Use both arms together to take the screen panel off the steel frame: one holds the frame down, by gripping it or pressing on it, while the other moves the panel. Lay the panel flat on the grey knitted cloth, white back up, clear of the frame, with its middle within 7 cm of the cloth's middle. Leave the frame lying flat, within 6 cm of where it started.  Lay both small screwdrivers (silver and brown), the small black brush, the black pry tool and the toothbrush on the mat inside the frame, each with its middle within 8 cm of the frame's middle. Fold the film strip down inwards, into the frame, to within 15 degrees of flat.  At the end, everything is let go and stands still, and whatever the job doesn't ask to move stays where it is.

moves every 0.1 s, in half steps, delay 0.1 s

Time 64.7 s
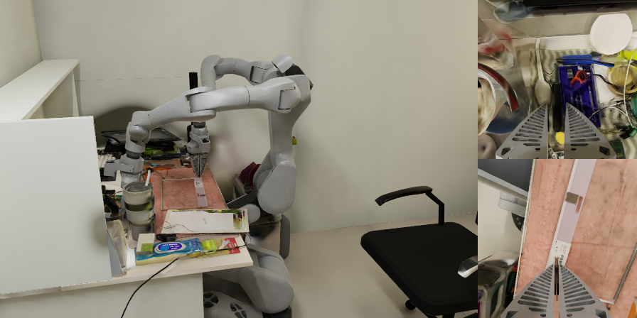C520 R456692712495600508407498464004e475586779 L388698630474596496484500599030e472570602 E500539

R487512459500522496497 L504508500
R482508452500524496497 L502506500
R470500451500522500497 L502506498
R471492467500512504497 L504504498
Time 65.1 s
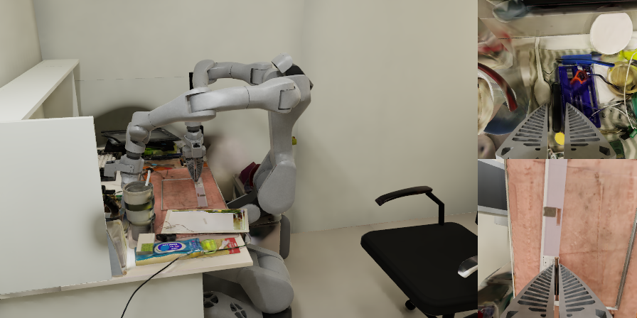C520 R453695704499600509402501480004e468589768 L388699631474596496484500599030e472571602 E500539

R480504478500506504497 L504504498
R487516483500506500497e490496477 L502504498e497496510
R491520485500506500497 Le497496510
R493516485498506500497 L496494506
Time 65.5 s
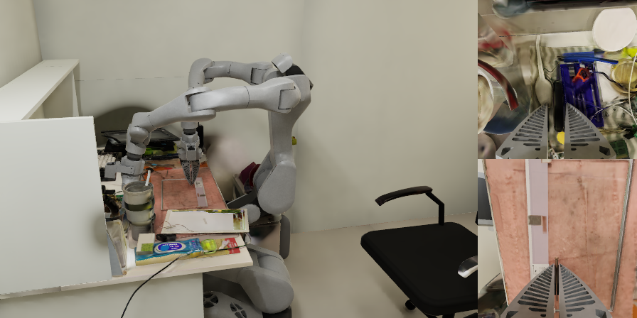C520 R450697701498600509401499484004e465587762 L389700630475597495484501599030e472570602 E500539

R501510490 L498496504
R502510494e493476487 L500500498500498500470
R502510494e491466487 L500500500500498500470
R489502489 L502500500500500498485
